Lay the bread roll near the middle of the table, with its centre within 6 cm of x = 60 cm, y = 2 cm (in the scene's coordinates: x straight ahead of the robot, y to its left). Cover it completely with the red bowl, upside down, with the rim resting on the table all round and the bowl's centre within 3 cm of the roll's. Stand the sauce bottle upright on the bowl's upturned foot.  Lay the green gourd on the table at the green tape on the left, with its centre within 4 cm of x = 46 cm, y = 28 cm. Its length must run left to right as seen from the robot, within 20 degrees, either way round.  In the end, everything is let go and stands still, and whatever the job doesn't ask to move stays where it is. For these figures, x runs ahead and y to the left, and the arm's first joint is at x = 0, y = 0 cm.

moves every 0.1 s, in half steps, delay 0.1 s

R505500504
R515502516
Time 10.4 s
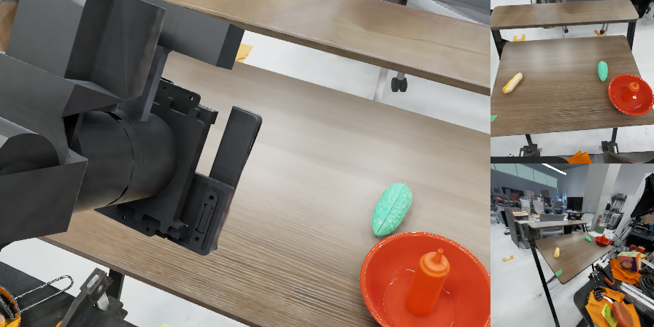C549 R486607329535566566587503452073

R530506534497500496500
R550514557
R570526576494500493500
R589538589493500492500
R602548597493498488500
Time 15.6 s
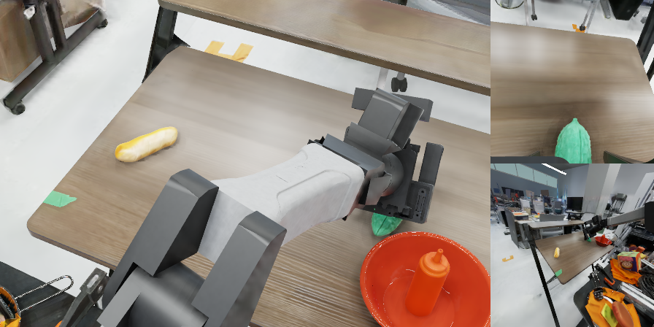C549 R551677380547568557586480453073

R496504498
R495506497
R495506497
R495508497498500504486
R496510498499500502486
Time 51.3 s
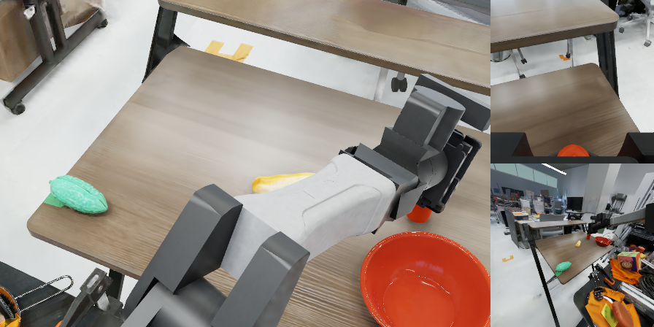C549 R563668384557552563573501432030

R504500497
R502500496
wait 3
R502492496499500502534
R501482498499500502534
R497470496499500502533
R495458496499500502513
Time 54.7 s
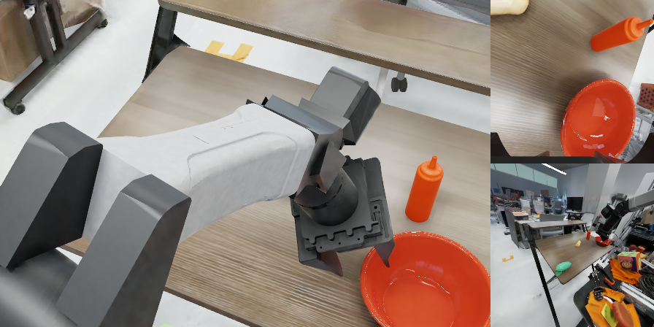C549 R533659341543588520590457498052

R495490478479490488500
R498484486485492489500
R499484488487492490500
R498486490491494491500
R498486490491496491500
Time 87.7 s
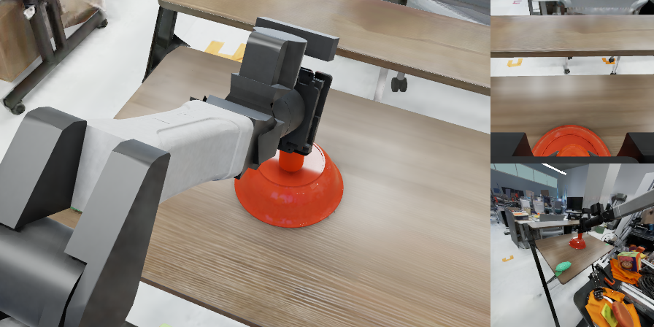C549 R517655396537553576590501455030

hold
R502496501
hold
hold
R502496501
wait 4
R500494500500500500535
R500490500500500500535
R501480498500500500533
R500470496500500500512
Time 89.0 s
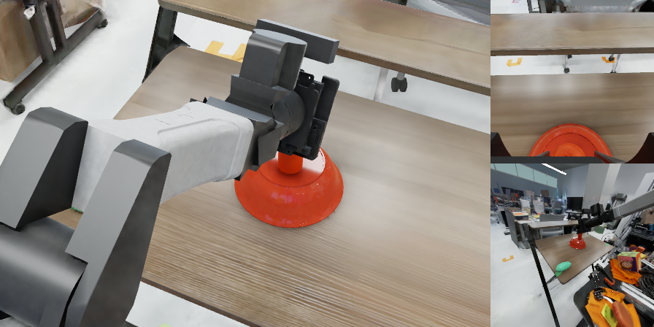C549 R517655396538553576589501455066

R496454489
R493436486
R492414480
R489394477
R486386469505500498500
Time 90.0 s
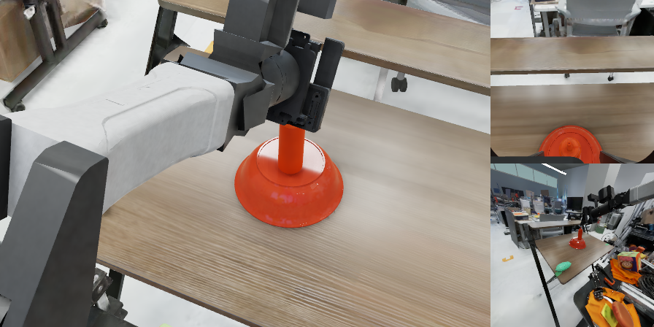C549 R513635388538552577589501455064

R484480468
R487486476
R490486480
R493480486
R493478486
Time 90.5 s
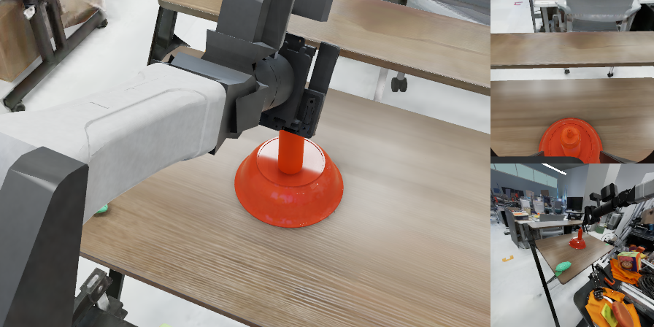C549 R512635386537553576589501455064

R493478486
R493478486
R496478489
R498484495
R499496497
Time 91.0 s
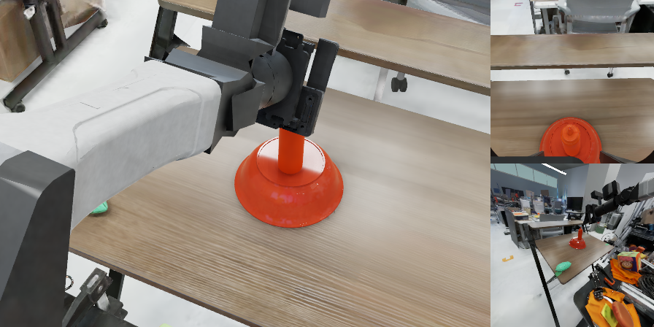C549 R511631384538552576589501455064

R498506499
R499510497
R498508499
R500506500
hold
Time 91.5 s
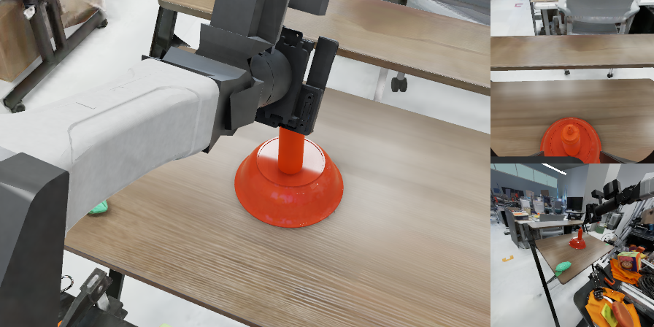C549 R511632384537553576589501455064

hold
hold
hold
hold
hold
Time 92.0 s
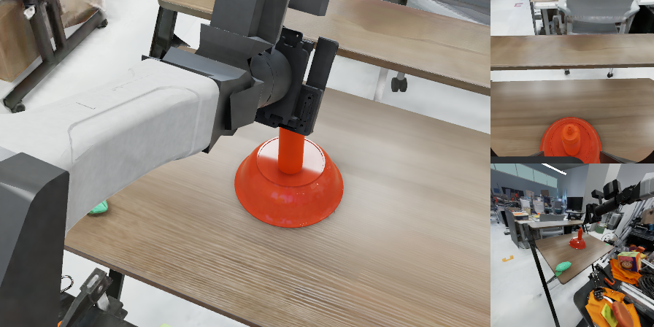C549 R511632384537553576589501455064

hold
hold
hold
hold
hold
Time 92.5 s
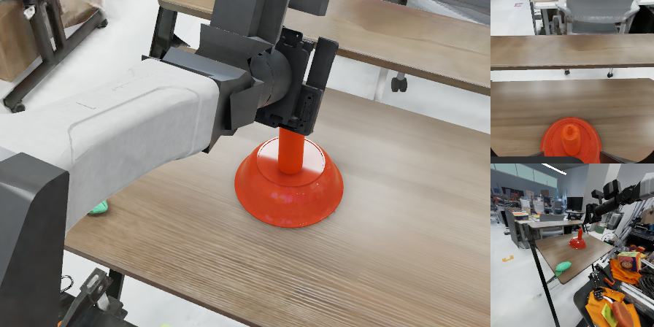C549 R511632384537553576589501455064

hold
hold
hold
hold
hold
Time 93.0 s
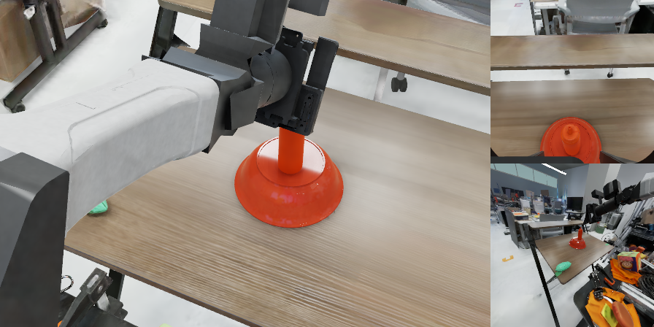C549 R511632384537553576589501455064

done
